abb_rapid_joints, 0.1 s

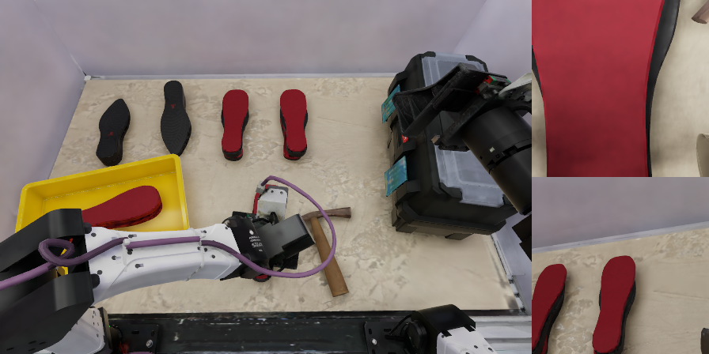R joints 9 47 60 -19 -1 17, 301 -243 377, 98 17 -12, 13 -95 -29, 90. L joints -67 104 61 -28 -27 -54, 187 -8 28, 51 -9 -85, -15 -99 1, 90. Camera 0 -7 694, 49 -1 -87, -1 -100 0
T_ROB_R: MoveAbsJ [9.3,46.7,59.7,-19.3,-0.7,17.2], vmax, fine, tool0;
T_ROB_R: g_MoveTo 90.4;
T_ROB_L: MoveAbsJ [-66.9,104.1,60.8,-28.2,-26.9,-54.0], vmax, fine, tool0;
T_ROB_L: g_MoveTo 90.4;

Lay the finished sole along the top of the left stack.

T_ROB_L: MoveAbsJ [-66.8,104.1,60.0,-27.5,-26.6,-53.5], vmax, fine, tool0;
